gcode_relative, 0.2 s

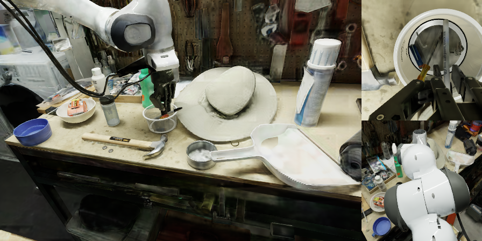R 561 -357 61, -2 1 -100, 99 -16 -2, 22. Camera -16 -611 441, 78 28 -56, 28 -96 -8

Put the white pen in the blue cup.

G91 G1 X0.0 Y0.0 Z-5.5 A-0.3 B-0.2 C-0.2 S21.3
